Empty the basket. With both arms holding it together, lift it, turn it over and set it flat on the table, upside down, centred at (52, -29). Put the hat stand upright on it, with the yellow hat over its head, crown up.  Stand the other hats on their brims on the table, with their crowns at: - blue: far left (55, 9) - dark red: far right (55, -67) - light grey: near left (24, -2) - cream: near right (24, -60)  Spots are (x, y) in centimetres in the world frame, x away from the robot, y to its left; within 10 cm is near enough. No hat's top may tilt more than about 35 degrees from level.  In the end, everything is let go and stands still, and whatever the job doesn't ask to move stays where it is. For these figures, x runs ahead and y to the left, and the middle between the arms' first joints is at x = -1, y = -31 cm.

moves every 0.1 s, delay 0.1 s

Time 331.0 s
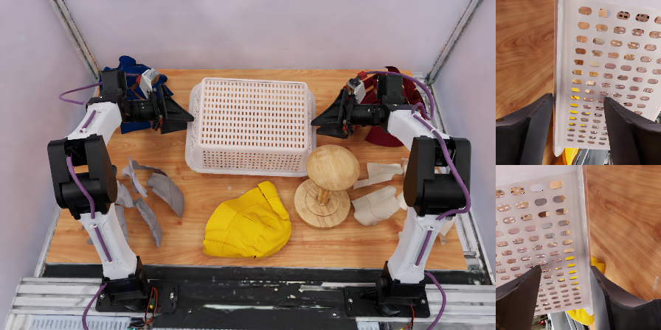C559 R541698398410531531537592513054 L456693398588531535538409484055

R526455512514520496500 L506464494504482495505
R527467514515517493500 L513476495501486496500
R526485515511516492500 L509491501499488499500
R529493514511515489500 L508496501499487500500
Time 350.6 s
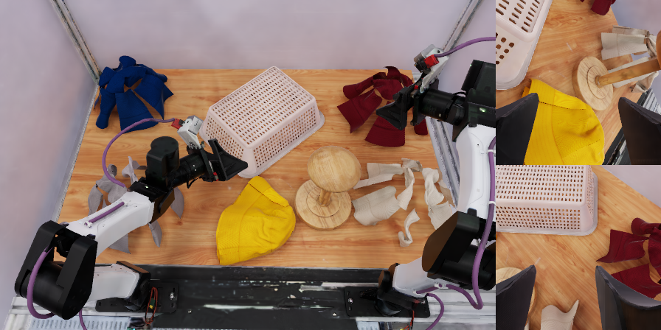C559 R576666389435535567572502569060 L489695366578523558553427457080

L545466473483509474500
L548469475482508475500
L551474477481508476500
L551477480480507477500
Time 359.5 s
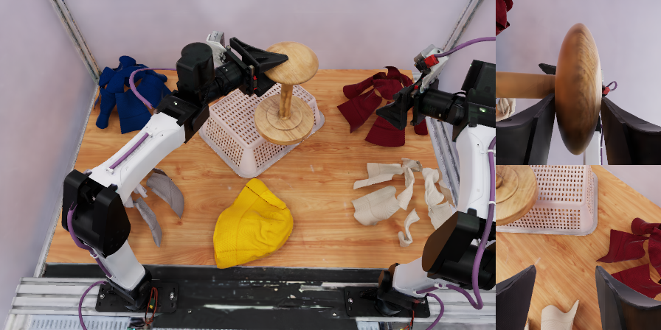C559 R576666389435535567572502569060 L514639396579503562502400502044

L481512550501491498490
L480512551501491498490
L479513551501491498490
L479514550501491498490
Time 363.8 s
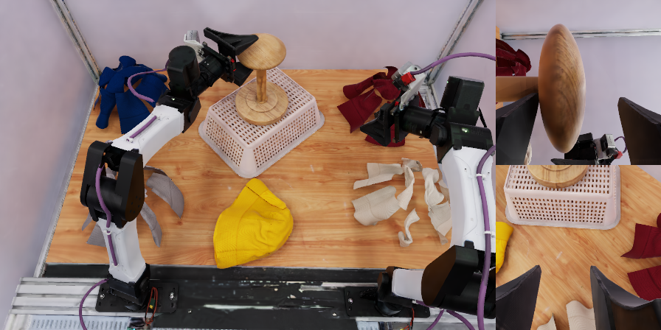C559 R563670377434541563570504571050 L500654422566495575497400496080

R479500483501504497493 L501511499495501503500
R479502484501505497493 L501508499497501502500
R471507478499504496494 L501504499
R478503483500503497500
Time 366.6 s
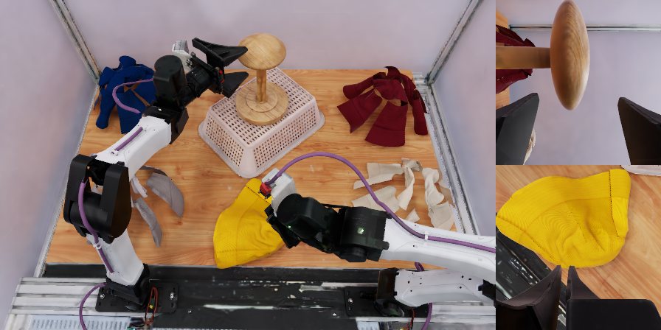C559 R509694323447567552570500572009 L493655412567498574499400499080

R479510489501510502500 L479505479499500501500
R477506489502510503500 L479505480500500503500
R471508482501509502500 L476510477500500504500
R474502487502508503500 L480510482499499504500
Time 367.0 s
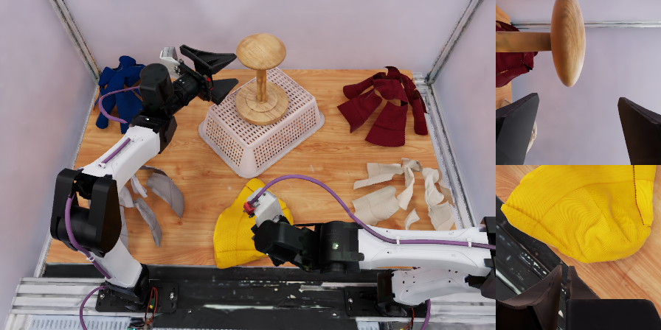C559 R504702316452571551571498570009 L486654406567497574499400497080

R474502488501509504492 L483511485501499508494
R476504489501510504492 L486513487503500511494
R472511484501509503500 L484518487504499515500
R475522485502508502500 L479520485505499518495
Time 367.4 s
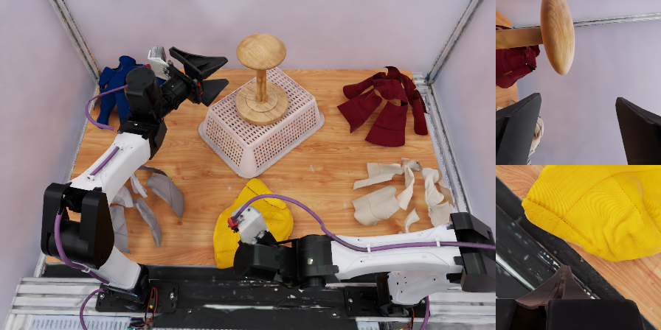C559 R497708309455574550573499568000 L482651402567495575505401489075

R479528490503508504500 L477519484506499521495
R483517498504508506500 L482520487504499517500
R486522501505508507500 L482521486504499518495
R489529502505507506500 L482524486504500520495
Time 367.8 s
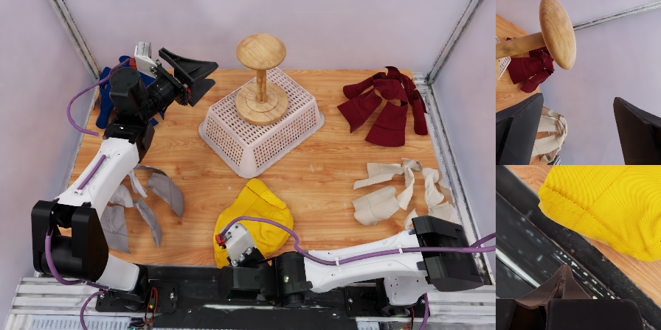C559 R492717303458576550575498566000 L476649398566496575520405477070

R491527502505506505500 L483526489501500517500
R487526506505506504500 L480524487503500519494
R481520511505507505500 L479522485505500520495
R475512519506509506500 L477521482507500523491
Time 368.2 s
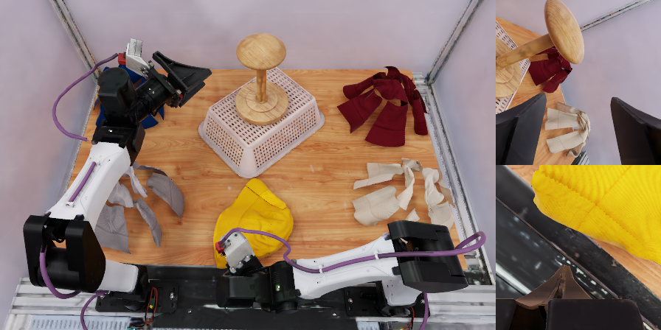C559 R491727302460576551577498564000 L471649395565499576535412468063

R472505526506510505500 L475519481508500525494
R468494530506512506500 L475519481508501525491
R462485534506514507500 L475521482508501526495
R463485534506515507500 L475520483508502525492
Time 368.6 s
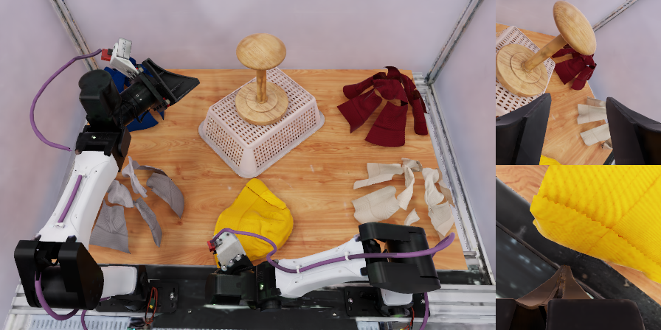C559 R485732306463576553580498559000 L463648389564502576553427457054

R469489533506515504500 L476517482509502525495
R478494535506516501500 L478513482509503525492
R483495538506517499500 L480511483510503525494
R487495541506518499500 L482509484511504525486
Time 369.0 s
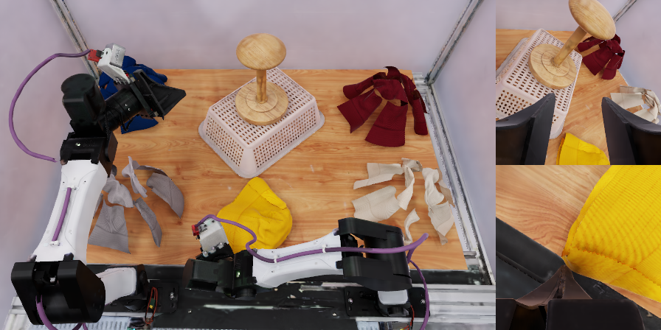C559 R474731313465574557586502550000 L456649385564507577568448448045

R490496542506518498500 L483511484511504524489
R493496543506518498500 L485512485511504524476
R495496543506518497500 L488512487512504523483
R501496534506514497500 L493512491507503517488
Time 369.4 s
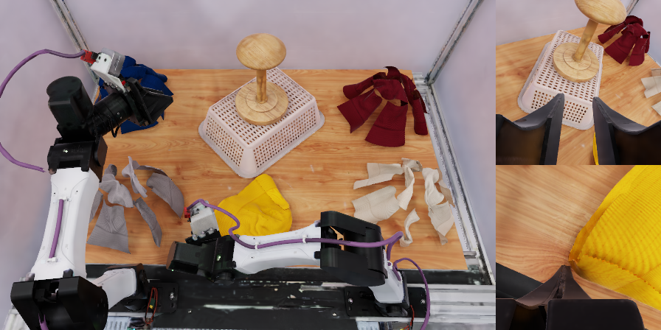C559 R468730322472575561592503538000 L451648381564509577576474440023

R504496533506513497500 L495512493506503515483
R506496530506511497500 L495514495505502513483
R504496531506511497500 L496514495505502513491
R505497527507510497500 L497513496502502509500
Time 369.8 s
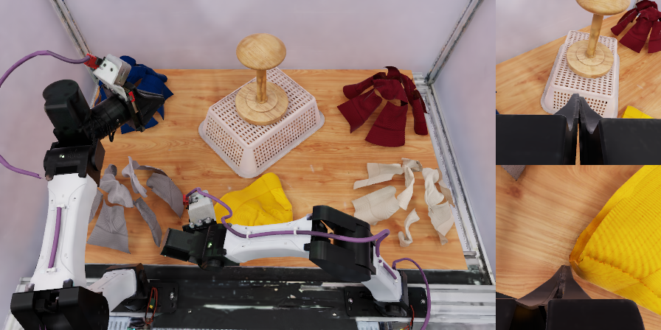C559 R466730329478575562595503530000 L450648379564509576577494436000

R506497525507509496500 L498515497498501505500
R506497522507508496500 L498518499495501502500
R505496523507508497500 L498519499493500501500
R506496524507508497500 L499519499493500500500
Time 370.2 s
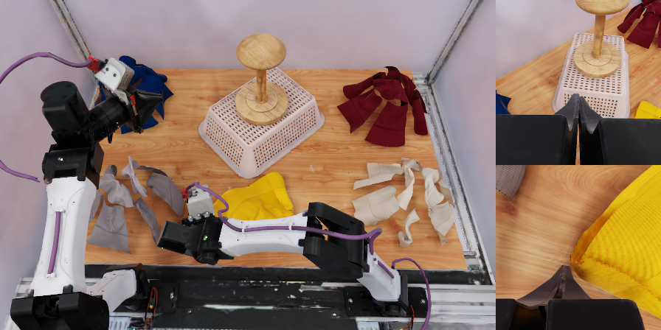C559 R465731332481575563597503526000 L449647378564509576576504435000

R506496524507508497500 L499519499492500499500
R506496524507508497500 L499517499493500499500
R506497522506508497500 L499515500494500499500
R506496519506507497500 L499513501495500499500
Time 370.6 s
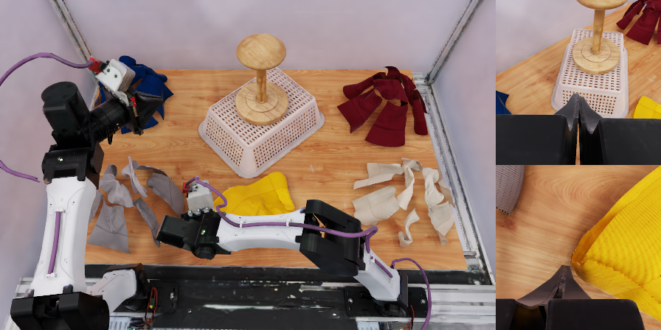C559 R465731335483575564597503522000 L449649378564511576576502435000

R507496516506506496500 L500509501496500499500
R507496513506505496500 L500505501
R507496512507504497500
R507496512507504497500
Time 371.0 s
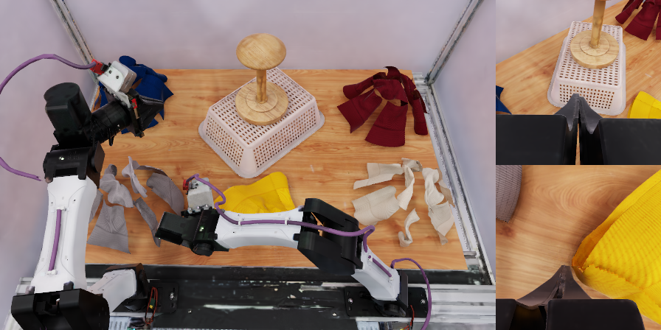C559 R465731337485575564598502521000 L449651378564514575576499435000

R507496512507504497500
R506497511506504497500
R505497509505503498500
R503497507503502499500
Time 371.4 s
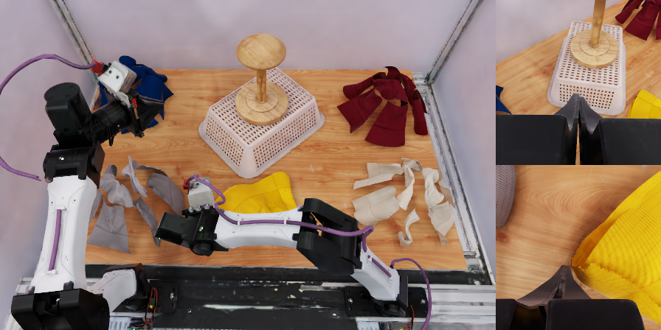C559 R466730338488573567598500519000 L449652378564514575576499435000

R501497504
R500498501
R499498500
R498499498
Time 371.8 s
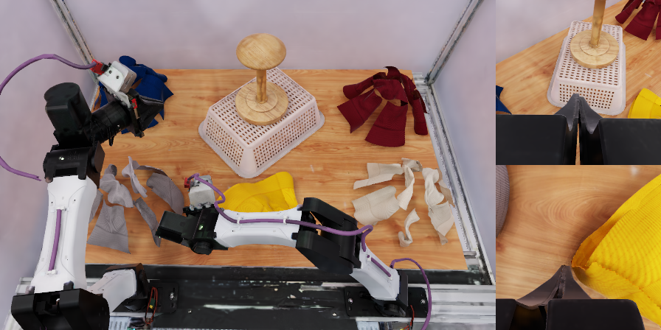C559 R467730340490571569599498517000 L449652378564514575576499435000

R498499498
R498499498
R498499498
R498499499
R498499499
R498500499
R499500499
hold
R499486495501493498500
R499471491502486495500
R499470491502486495500
R504461494504482494514
R507456494504478494507
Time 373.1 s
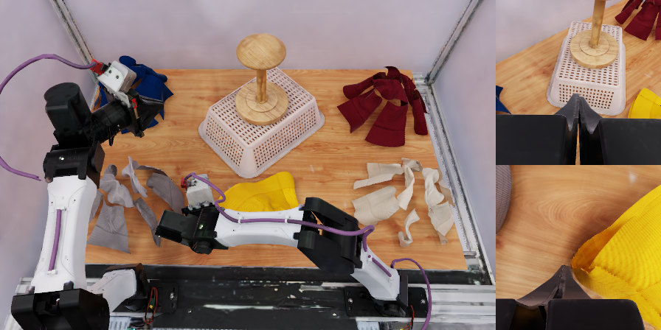C559 R467728340489571570597493523000 L449651378564514575576498435000

R512455495505474493508
R517459497506471492500
R517465499507471492506
R517469502508470491505
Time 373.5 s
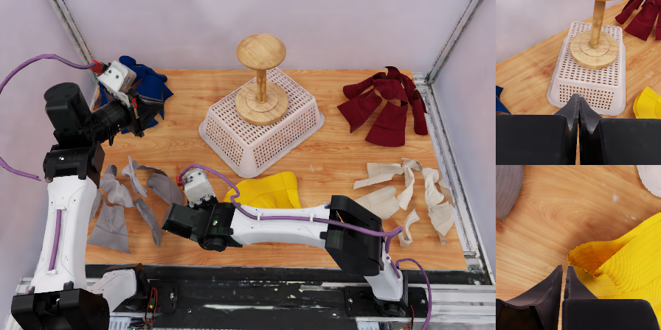C559 R472716340480569570590484541008 L449651378564514575576499435000

R516471503508470492508
R517472505509471492505
R518473507510471493508
R517475507511471494505
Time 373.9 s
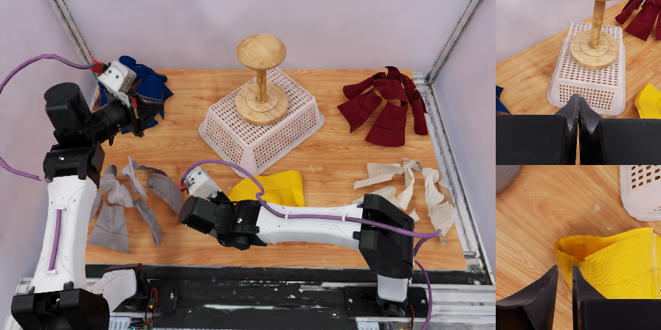C559 R479709341470567568575472560016 L449651378564513575576499435000

R518479507511471494508
R519481507510471493505
R520485509511470493508
R521488509511470493505
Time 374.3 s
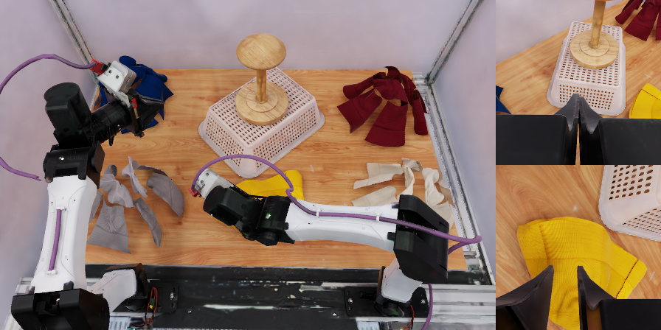C559 R489704344461565565553458573026 L449651378564513575576499435000

R521492509511471494508 L502505486500502501500
R518494508511472495505 L505511472500504501500
R510494505509475497500 L506513467500505501500
R510494505510475498505 L507514460499506501500
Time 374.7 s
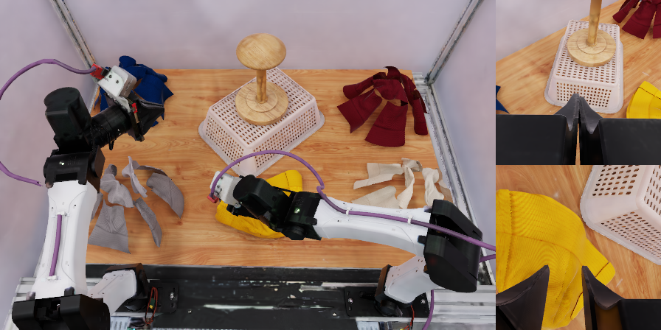C559 R499704348456565562535449578033 L450653374565513574575498434000

R511494505510475498505 L507516460499507502500
R510495504510478499500 L506520465497506502500
R511494505510477499506 L507523462496507502500
R510494505511476499505 L508524460495507502500
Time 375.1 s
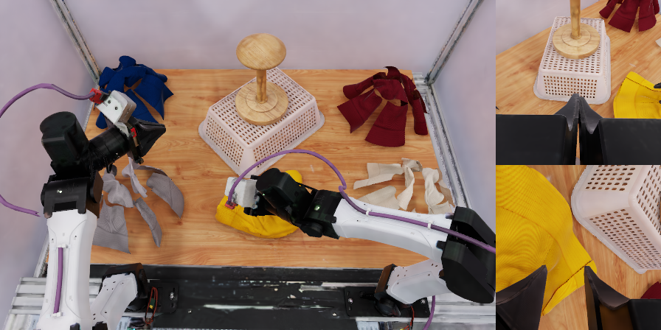C559 R506704351450564558517441579040 L452655362570512571571501430000

R509496504510477499500 L507524463495507502500
R512495504512477499505 L508524460495507502500
R510495503513475499505 L509524459495508502500
R508495502512477500500 L508525464494507502500
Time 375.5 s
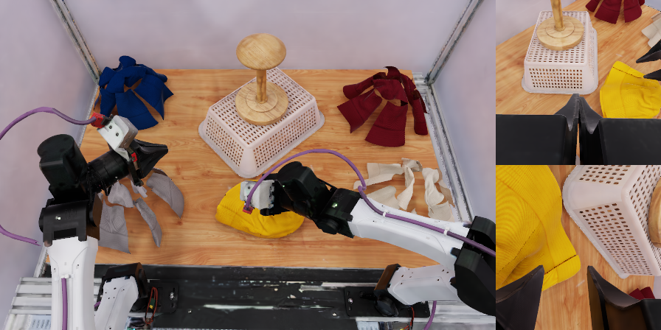C559 R513705354446563555504436577046 L453658351573512568568503427000

R512495504513475500505 L506521475494505501500
R513495505515473499505 L503516486495504501500
R518497506517471498508 L501513494495502500500
R519496505518469498505 L500511497496501500500
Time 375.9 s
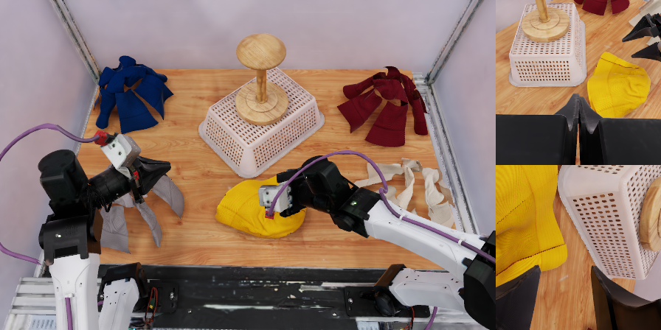C559 R522705358441562552489430570053 L455661344575514564565502424000

R513499503519467498508 L501509497496501500500
R509502501520466498506 L501509497497501501500
R503515499519467499505 L501507498
R500524499518468501500 L501505498
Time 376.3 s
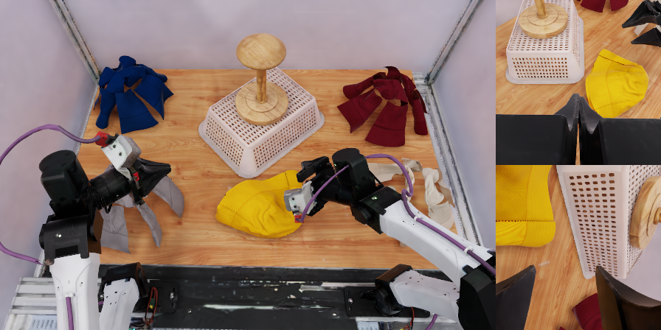C559 R532707363435559548472423557061 L455662344576515564564501424000

R493531498515472502500 L501503499
R488530497513475503500
R484521497513478505500
R484507497512483506500
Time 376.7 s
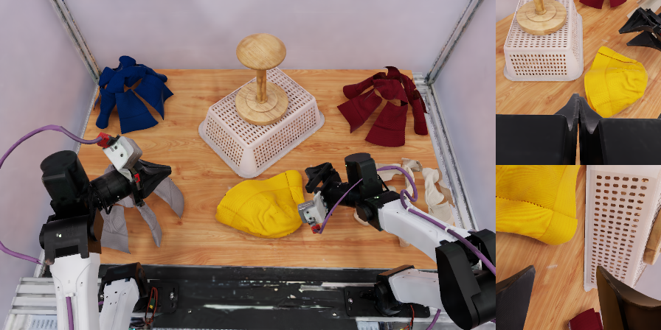C559 R536719365430559540460421546062 L455663343576516563564500423000

R486504497511486507500
R489503496510488506500
R490507495508488506500
R491509493506489505500
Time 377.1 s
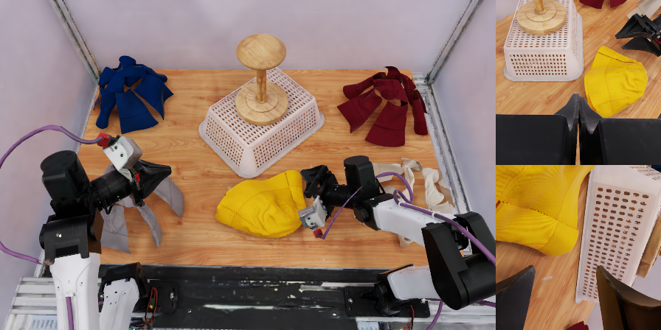C559 R534723366426556538457418537062 L455663343576516563564500423000

R491507493505490505500
R491505492505490505500
R492505492505491505500
R493507491504491505500
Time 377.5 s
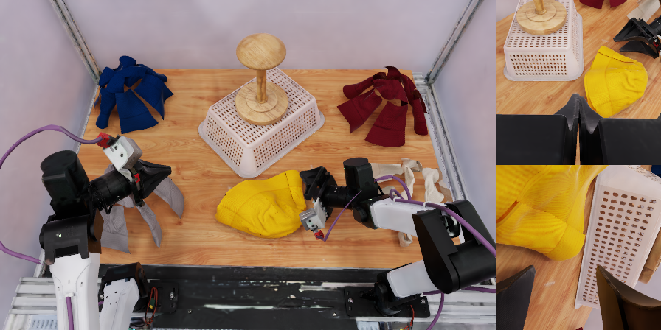C559 R534726367425555537456417533062 L455663343576516563564500423000

R493505490503491505500
R492502490503492505500
R492499489503493505500
R492498489502493505500
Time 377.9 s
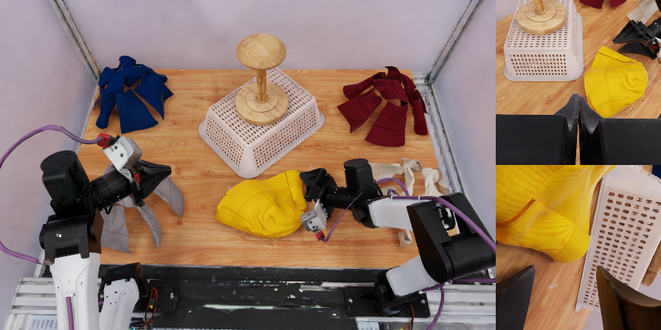C559 R534728368424554537455416531062 L455663343576516563564500423000

R492500488501493505500
R492500488501493505500
R493500489500494504500
R495499492500495503500
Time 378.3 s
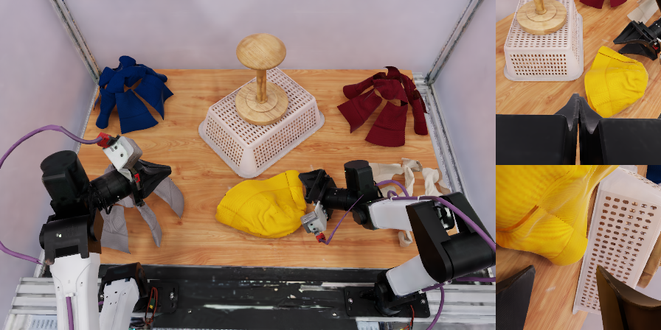C559 R533728366422552535456415528062 L455663344575516564564500423000

R496497496501497502500
R498498498
hold
hold
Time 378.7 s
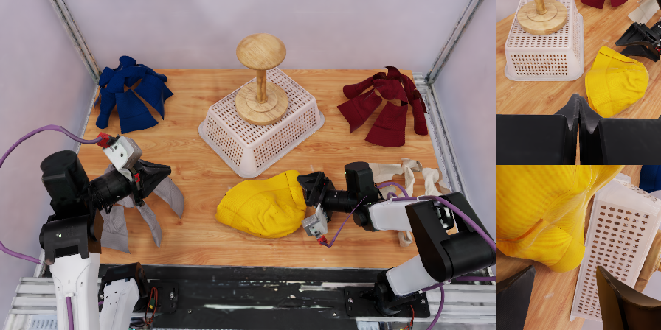C559 R532727365420550533457414526062 L455663344575516564565500424000

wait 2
R497502502500498501500
R493503503500496502500
R489503503500495503500
R488500505501495503500
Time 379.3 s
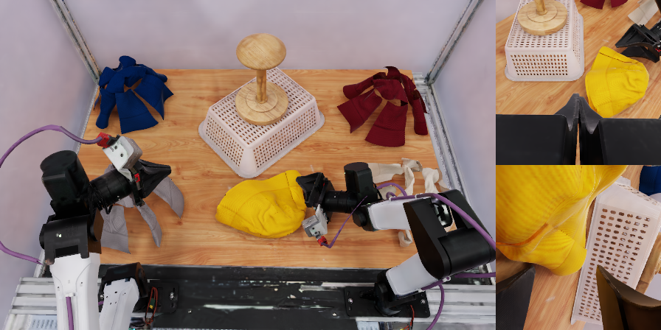C559 R531729364419549531457413526062 L455663344575516564564500424000

R488497506501497503500
R489497507501497502500
R488498507500497502500
R486498506500497502500
